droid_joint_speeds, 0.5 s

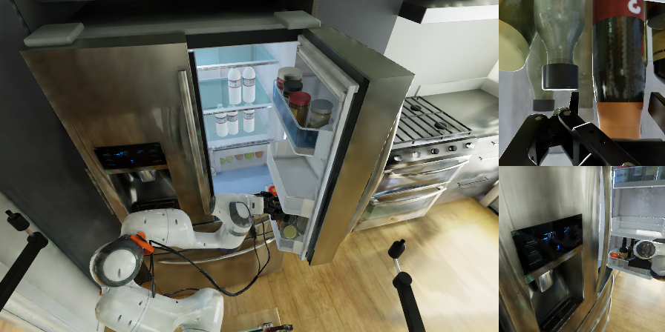R joints -107 -50 69 -150 -37 178 91, 428 -369 224, 18 -89 -42, 98 19 1, 70. Camera -228 -106 1097, 72 -12 -68, -16 -99 0

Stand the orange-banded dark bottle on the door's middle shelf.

[-0.08, 0.01, 0.04, 0.03, -0.01, 0.04, -0.01, 0.65]
